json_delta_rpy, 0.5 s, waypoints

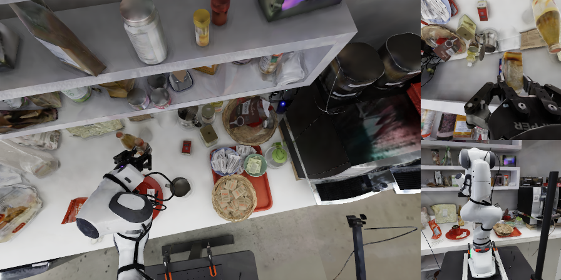R 668 67 395, 71 -26 -66, 32 95 -3, 38. Camera 456 -149 1209, 25 -4 -97, -15 -99 1

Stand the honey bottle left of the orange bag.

{"arm": {"position": {"x": -110.5, "y": 162.0, "z": -123.9}, "rotation": {"roll": -0.6, "pitch": -6.9, "yaw": 13.8}, "grip": 0.00}}
